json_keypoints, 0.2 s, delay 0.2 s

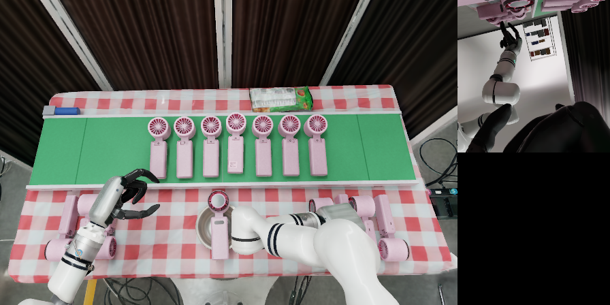R 322 -274 82, 18 1 -98, 38 -92 6, 47, tips -31 94 118, -47 131 134, -42 84 79, -49 82 58, -69 84 49. L 365 162 231, 9 -100 -1, 97 9 23, 46, tips 17 93 120, 37 130 140, 40 86 94, 46 86 65, 62 90 52. Camera 209 -6 889, 37 1 -93, 3 -100 0
{"right": {"points": [299.9, -275.9, 200.4, 309.1, -243.4, 80.4, 334.9, -305.5, 84.5], "thumb": [-31.0, 93.5, 117.6], "index": [-47.2, 130.6, 134.5], "middle": [-41.6, 84.1, 79.4], "ring": [-49.5, 82.2, 57.6], "little": [-68.6, 83.6, 49.1]}, "left": {"points": [353.7, 281.2, 232.5, 396.9, 164.6, 238.3, 332.4, 158.9, 223.2], "thumb": [17.2, 92.9, 119.6], "index": [36.6, 129.7, 139.9], "middle": [39.7, 85.6, 94.1], "ring": [45.8, 85.9, 65.4], "little": [62.3, 90.2, 52.3]}}

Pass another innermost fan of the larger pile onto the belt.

{"right": {"points": [299.8, -274.8, 157.5, 309.2, -243.2, 37.7, 334.2, -302.5, 41.3], "thumb": [-31.2, 93.1, 118.1], "index": [-47.2, 131.0, 134.5], "middle": [-41.5, 84.1, 79.4]}, "left": {"points": [354.4, 278.8, 235.5, 408.9, 162.3, 241.4, 318.6, 156.3, 218.8], "thumb": [18.3, 89.9, 123.1], "index": [36.5, 135.0, 140.6]}}
